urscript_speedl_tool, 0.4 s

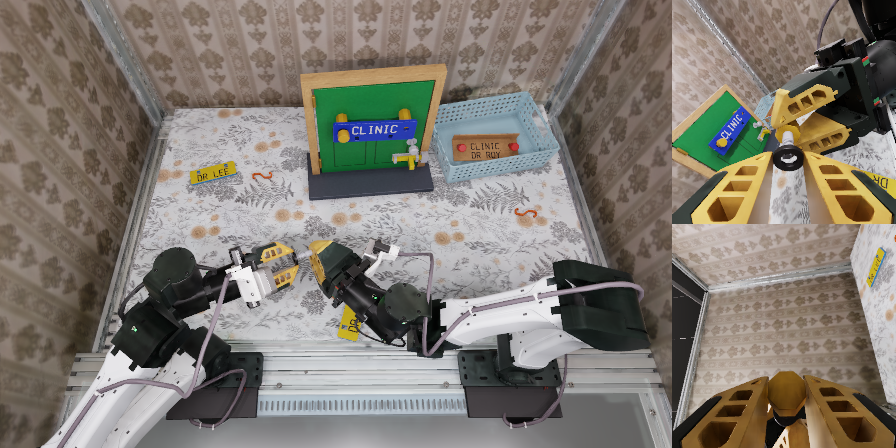R -55 665 325, -70 -12 70, -17 98 0, 24. L -98 657 304, 90 13 42, 30 53 -80, 23. Camera 950, -3 87 49, 100 3 0

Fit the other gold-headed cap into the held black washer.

speedl(in_tool([0.000, 0.000, 0.000, 0.00, 0.00, 0.00]), a=5) # right
rq_move(255) # right
speedl(in_tool([0.000, -0.002, 0.004, 0.00, 0.00, 0.00]), a=5) # left
rq_move(255) # left
